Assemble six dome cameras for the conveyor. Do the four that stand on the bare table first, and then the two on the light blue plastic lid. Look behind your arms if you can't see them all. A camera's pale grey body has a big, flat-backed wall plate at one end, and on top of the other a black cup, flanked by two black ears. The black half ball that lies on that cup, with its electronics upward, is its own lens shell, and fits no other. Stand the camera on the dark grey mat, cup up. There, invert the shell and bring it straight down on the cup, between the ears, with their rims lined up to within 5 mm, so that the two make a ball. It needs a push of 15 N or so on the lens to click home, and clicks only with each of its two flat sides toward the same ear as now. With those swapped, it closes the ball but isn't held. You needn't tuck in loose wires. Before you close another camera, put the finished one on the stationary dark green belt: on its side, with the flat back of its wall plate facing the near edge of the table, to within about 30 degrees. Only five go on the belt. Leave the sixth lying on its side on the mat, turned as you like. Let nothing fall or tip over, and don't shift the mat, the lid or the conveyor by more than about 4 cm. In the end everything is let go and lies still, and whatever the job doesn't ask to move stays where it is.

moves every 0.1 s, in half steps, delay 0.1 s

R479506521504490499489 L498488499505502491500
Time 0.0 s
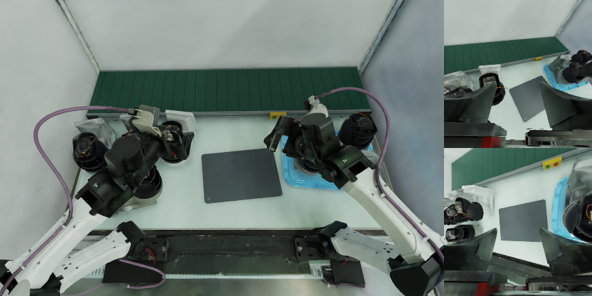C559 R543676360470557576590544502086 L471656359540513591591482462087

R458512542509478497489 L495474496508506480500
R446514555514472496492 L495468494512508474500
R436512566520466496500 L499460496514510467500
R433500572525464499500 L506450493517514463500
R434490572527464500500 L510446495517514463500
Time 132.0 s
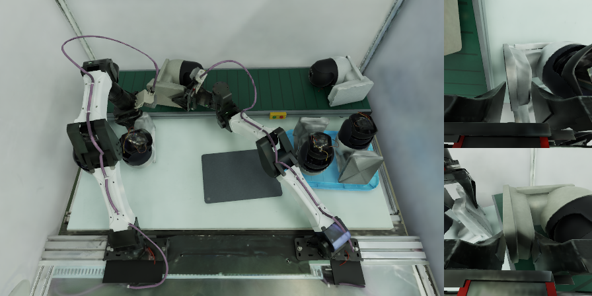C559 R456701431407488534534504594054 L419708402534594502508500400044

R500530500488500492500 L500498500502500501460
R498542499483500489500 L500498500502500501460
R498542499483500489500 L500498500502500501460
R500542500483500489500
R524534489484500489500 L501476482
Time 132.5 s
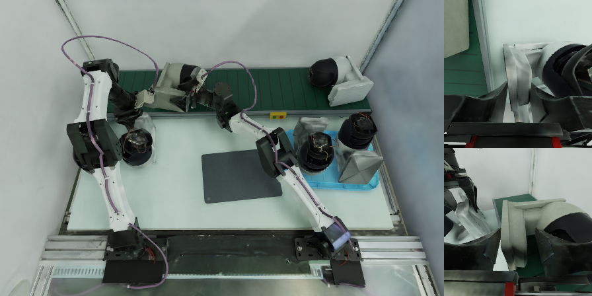C559 R456699431407485534534501594069 L419708402534594503508500400040

R549524475486500492500 L505452464504498501490
R572508463490500493500 L506430445504498499490
R560456474 L505430447
R564410482509502511517 L524418455507486496490
R567400478509504513517 L542418456507476492490
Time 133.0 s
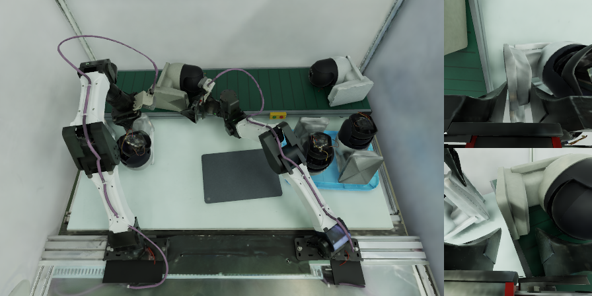C559 R465711427407498537537510592071 L419702398532594505507503400040

R564424469501502511513 L548432458503472489490
R557438486488510511500 L566436474505460485490
R546442506478518512500 L577442488508450481490
R548454514467524511500 L589448497509442476490
R552458520459528511500 L595446503510438474490
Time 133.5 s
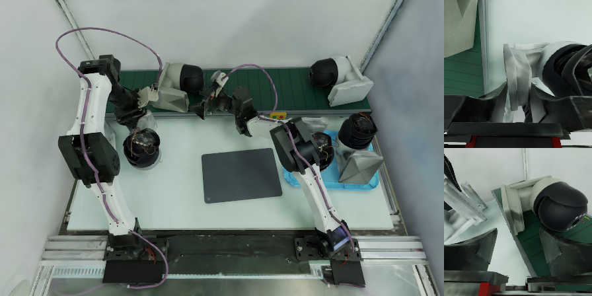C559 R475701424410494542541514590085 L428694393532594513521506402040

R573460516457530510500 L593444505511438472490
R590460512455532510500 L588442507512440472490
R588468506460528507500 L572448509512448474490
R591468504465526506500 L569450506511450478490
R589470502467524507500 L567450506510450480490
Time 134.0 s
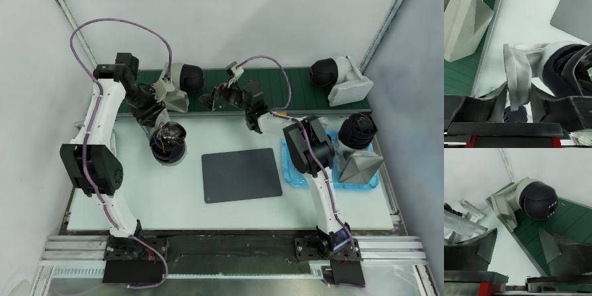C559 R488693427418500557554532578085 L443689391534591524547506412040

R589478495465524506500 L568450504510450482490
R593478497463524506500 L574446497510450482490
R597474498462524507500 L577444494511450483490
R595474497462522507500 L576444489511448484490
R595478497462522507500 L579444482508450486490
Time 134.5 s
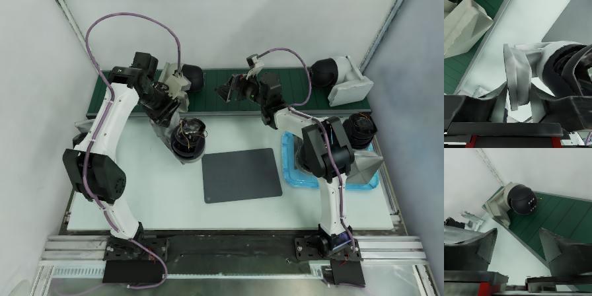C559 R505687428427507568563545563085 L455685387529591531565505424040

R593482497462522507500 L580444478506450487490
R591488496460522507500 L581444474505450489490
R563498492467516505500 L581444468503450489490
R536508490476510503500 L581446466503450489490
R512510489482504503500 L580454463501452490490
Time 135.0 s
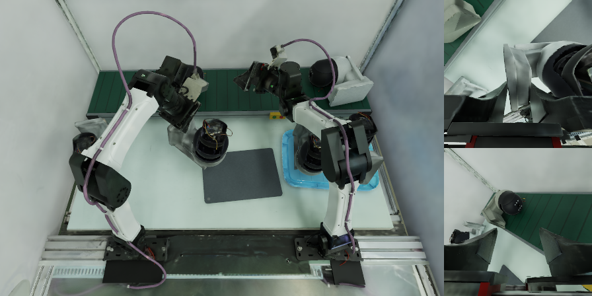C559 R521681430436516575568556547085 L470681378520592533578505438040

R500508487489502503500 L556464481503460490490
R497504489491500503500 L559480484501462490490
R498500491493500502500 L565496484500460492490
R498500491 L580502478500460492490
R498498491 L572496488503468490490
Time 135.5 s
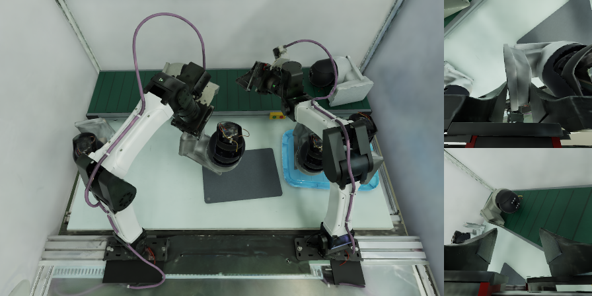C559 R522683429437519575569559543085 L479679369512594533587506452040

R498494493 L574500489504470487490
R497496495 L571506492504468487490
R497500497 L581514487506466487490
R498506499 L570512496505472489490
R498508499 L576522491504474487490
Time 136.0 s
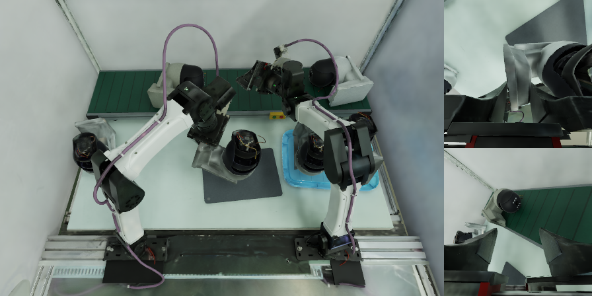C559 R523682428437519575568559542085 L490683361507595531592507461040

R498506501 L575528493504472487490
R498504501 L576532491504472487490
R498504501 L572530497505474489490
R498504501 L568532502506478487490
R498504501 L560530510507480485490
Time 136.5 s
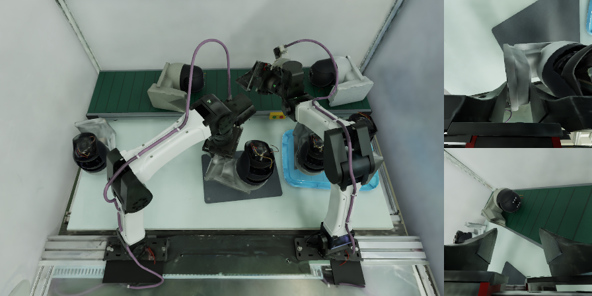C559 R522682428437520575568559542085 L499689354503596529595507468040

R499504502 L552526516508480486490
L549522519508482486490
L549518519508484486490
L546516520508486486490
L544514520508488486490
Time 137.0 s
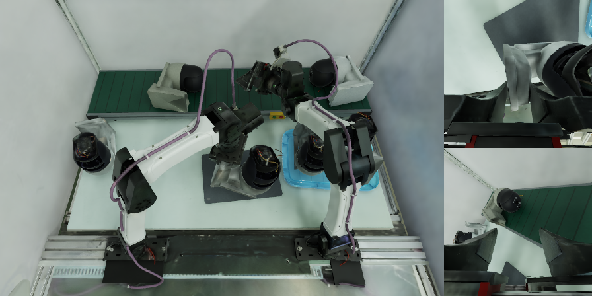C559 R522682428437520575568559542085 L503695351501596528596507473040

L542514519508488488490
L542514519508488488490
L540514518508488488490
L538508520510490488490
L534504520510490488490
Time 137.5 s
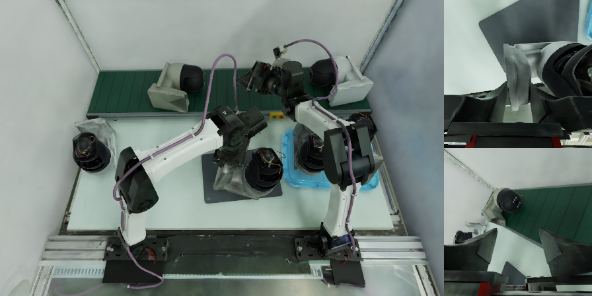C559 R522682428437520575568559542085 L505697350501596528597506475040

L532498524510490486490
L532498524508490486490
L530498526508490488490
L530496524508490488490
L529496523508492488490
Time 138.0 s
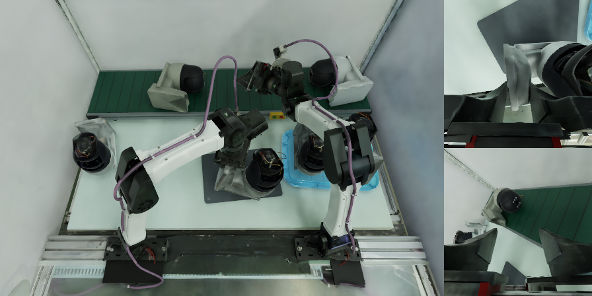C559 R522682428437520575568559542085 L506698350501596529597506476040

L523492520507494490490
L516486515507496492490
L509486511506498493490
L505490506
L499496502
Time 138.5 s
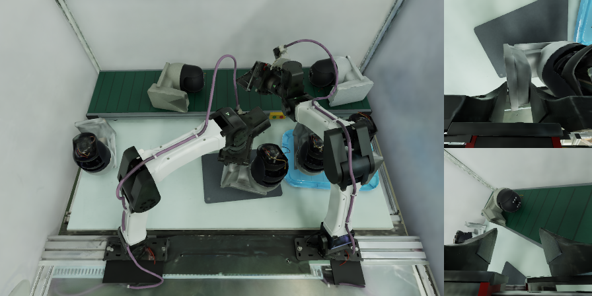C559 R522682428437520575568559542085 L510698353505595532598502479040

L496498499
L496498499
L496498499
L496498499
L496498499
L496498499
L496498499
L497498497
L497498497
L497498497
L496498499
L496498499
hold
L495512494501502498490
L495526490501500496490
L494536492
L499534496502500494490
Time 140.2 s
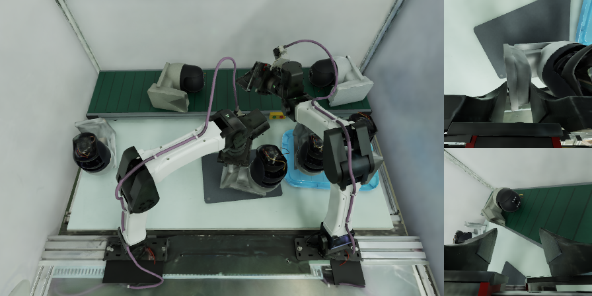C559 R522682428437520575568560542085 L508701352503595531598503480040

L510526503503500490490
L515524505505500489490
L513514504505500489490
L511506503505500491490
L513504504503500490490
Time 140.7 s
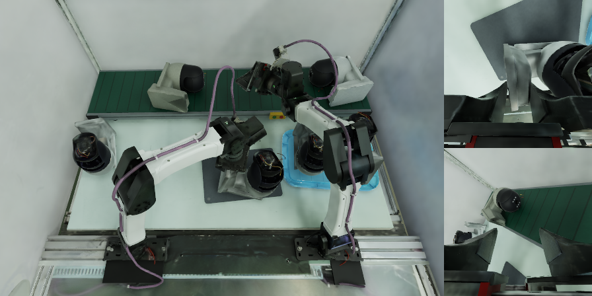C559 R522682428437520575568560542085 L507706352503595531598503480040

L513504504502500492490
L513504504502500492490
L510502501
L506502500501500496517
L504500499501500496517
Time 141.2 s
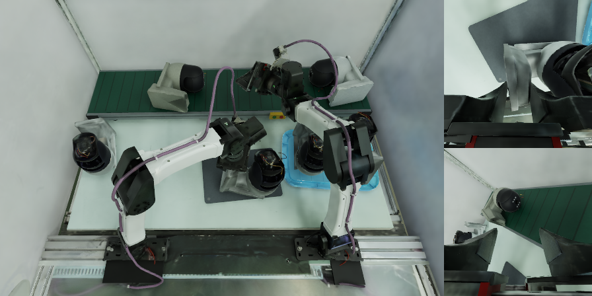C559 R522682428437520575568560542085 L508707352505594533598502480040

L504500499499500496517
L495508494
L487522488493500510500
L484528489492500512500
L486524492492500512500
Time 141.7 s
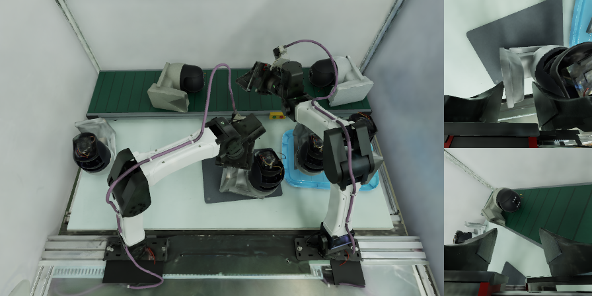C559 R522682428437520575568560542085 L511703353512593536598496479056

R513462470503498511500 L474480475493500510500
R529426440506494521500 L463432464495502509500
R536408421509492526500 L472426467496512505530
R539390411513490527500 L490426478502522499530
R535376419519490529500 L499442483504532495522
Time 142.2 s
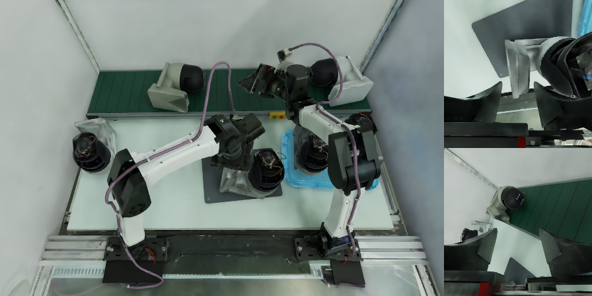C559 R525678422434516574564564543085 L507700350507594532598499479074

R521410435515490521500 L502460488503530497500
R518432434509488519500 L508466494505534497500
R520442433507488517500 L513468498506536493500
R525440424507488517500 L516466501509542492500
R524440434508492515500 L518466501509536490500
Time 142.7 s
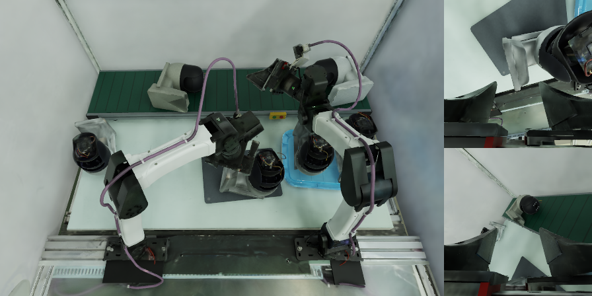C559 R529662413430500571553567552085 L507698349512595530594500465086

R521430431512490514500 L522466504510536488500
R519430429514490515500 L522468504510538488500
R522436421512488514500 L524468505510542488500
R520450433509492511500 L521470506509536490500
R519446430509492511500 L521470506510536488500
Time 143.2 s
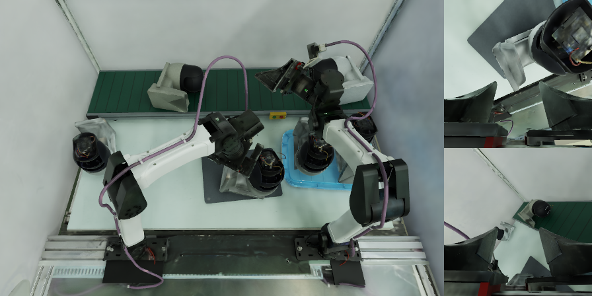C559 R533649402427488567545566561085 L509697349519594528586498448086

R517446428509494511500 L520470508510538488500
R519446422507494511500 L524468509510540486500
R518458434506496508500 L520470508508534488500
R516458432506496508500 L523470507508536488500
R516462432503498509500 L523470507508538486500
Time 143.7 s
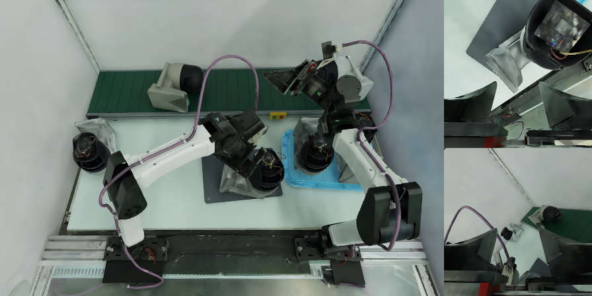C559 R535636391426477563539562568085 L512696348525594524575497434086

R518464426501498511500 L526468510510540486500
R516472440500500508500 L526468512510534486500
R515470438498502508500 L523468513510534486500
R513474437496504507500 L526468516508536486500
R514476433493506508500 L528466517509540484500
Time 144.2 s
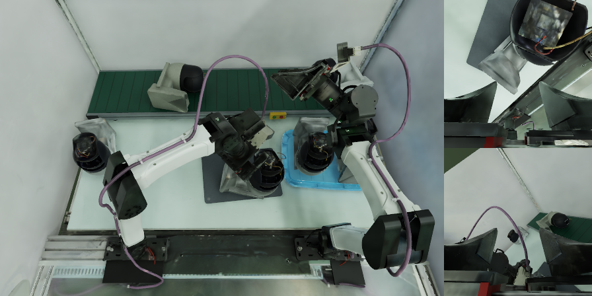C559 R538624379426468560535557574085 L513696347531593519562495421086

R514488448489506507500 L526468518509534484500
R516488453489508507500 L526476516508534486500
R515492458485508508500 L527478514508536488500
R514488454484510510500 L531478516508540488500
R511490462485508508500 L529480515508534488500
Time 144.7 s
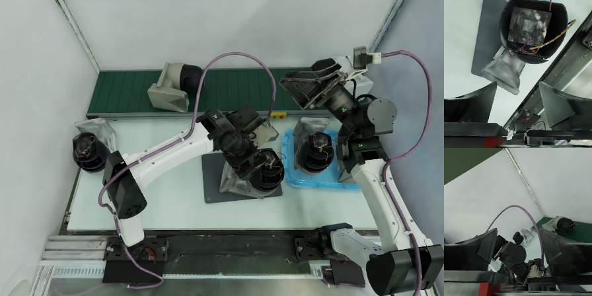C559 R540615366429462559534554577085 L516694348538591514547494412086

R511482455489508509500 L527484514507534490500
R510482461489508509500 L523488513505534491500
R509480463489508509500 L525488514505534491500
R509476463491508508500 L523488513505530491500
R511480470491508508500 L518490510504526493500
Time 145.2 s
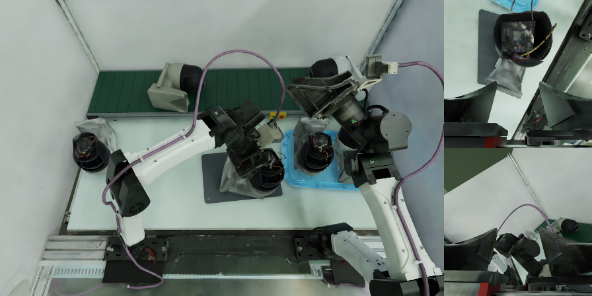C559 R541608355431459560534555577085 L519692349543590509531495405086

R508492486490506505500 L515488507502522492500
R506508500486506504500 L520486508503532490500
R503516509486504504500 L526486510503544490500
R503516511487504502500 L528486511505552491500
R501516511487504502500 L529490509505556491500
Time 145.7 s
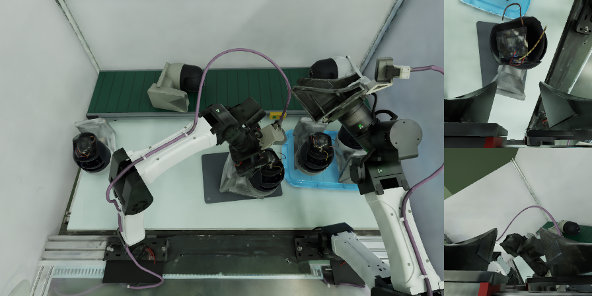C559 R542604351433457561534554577085 L521691350547588504517496402086

R501516511489502503500 L520492502502550492500
R502512509491502502500 L519490499503550490500
R503508505493502502500 L521488500503550490500
R501506502 L518488501501546490500
L515490500500534492500
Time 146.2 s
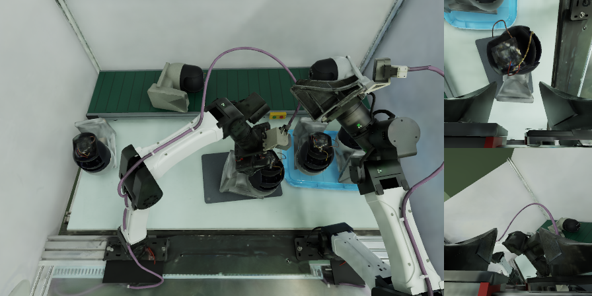C559 R542606352434459563535558573085 L525691351549587494491498400086

L507494498498522493500
L503494497497514495500
L504492499497510495500
L506492502499508496500
L506492502499508496500
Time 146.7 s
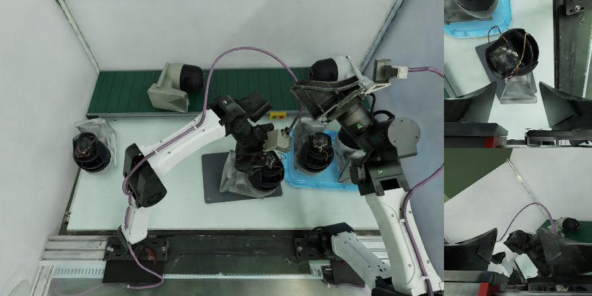C559 R542606352435459564535559573085 L525691350549587489481498402086

L506494502499506496500
L504496501
hold
hold
hold
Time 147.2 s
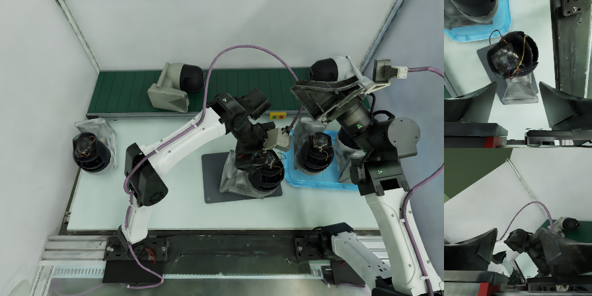C559 R542606352435459564535559573085 L526690351550586487478498402086

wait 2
L501506498501496498500
L502512499502494499500
L503518497503492497500
L503514497504490495500
L505504497507488492500
